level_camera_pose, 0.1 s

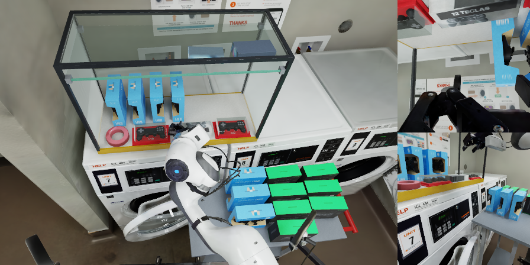R 17 794 604, 10 51 86, -99 -2 13, 71. Camera 1028, 5 81 58, 100 -7 0
R504699401510551586401498513071

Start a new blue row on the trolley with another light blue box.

R498695413500552586400499501071
